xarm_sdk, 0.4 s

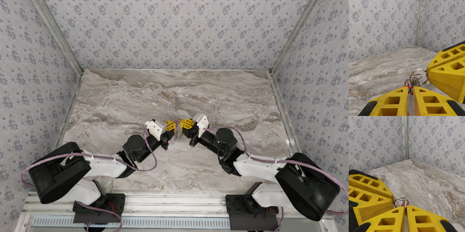R 266 -27 198, 61 79 -4, 79 -61 -2, 2. L 266 11 189, 72 -69 0, -69 -72 6, 3. Camera -118 -2 871, 53 1 -85, 1 -100 0
right.set_servo_cartesian([266.2, -27.3, 198.4, -159.1, -87.6, 31.3])
right.set_gripper_position(14)
left.set_servo_cartesian([266.3, 11.2, 188.8, 89.5, -86.4, 46.7])
left.set_gripper_position(29)

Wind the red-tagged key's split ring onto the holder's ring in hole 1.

right.set_servo_cartesian([263.8, -34.9, 201.1, -166.0, -88.7, 36.3])
right.set_gripper_position(0)
left.set_servo_cartesian([264.5, 8.4, 191.4, 58.1, -87.3, 77.6])
left.set_gripper_position(0)
